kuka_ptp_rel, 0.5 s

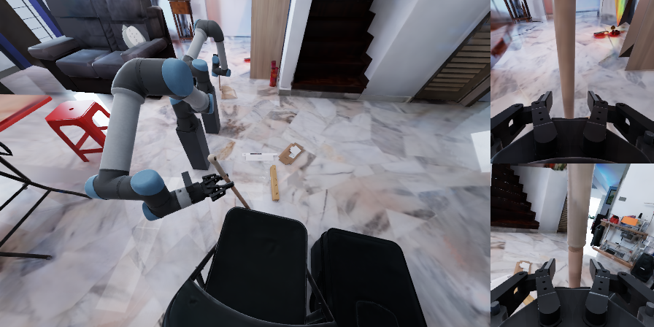R joints -267 -43 70 -35 -30 170, 375 -784 616, 84 54 -7, 53 -80 29, 51. L joints -104 -27 104 -227 -72 -5, -26 999 401, -10 87 -48, 99 7 -9, 51. Camera 476 -1114 1162, -5 61 -79, 100 8 0

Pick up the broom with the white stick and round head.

R: PTP_REL {A1 -4.01, A2 -2.48, A3 -3.70, A4 6.95, A5 -3.98, A6 -0.94}
R: GRIP(84.9)
L: PTP_REL {A1 -0.76, A2 -14.99, A3 8.69, A4 18.02, A5 -0.65, A6 -4.22}
L: GRIP(85.0)
